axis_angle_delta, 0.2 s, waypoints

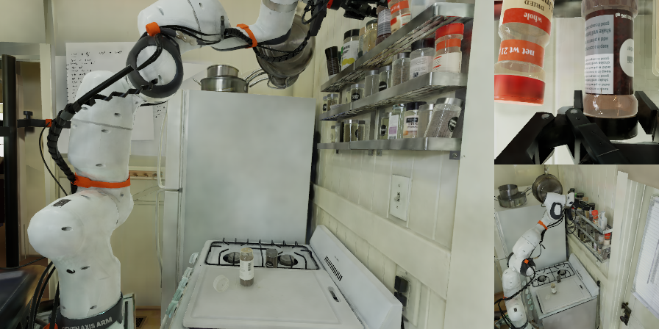R 679 -137 855, 81 -49 -32, 52 86 0, 49. Camera 76 -599 473, 43 90 -8, 90 -43 5

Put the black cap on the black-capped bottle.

position: 0.4 0.0 0.7; rotation: 0.05 -0.93 0.36 0.7; gripper: 3.0
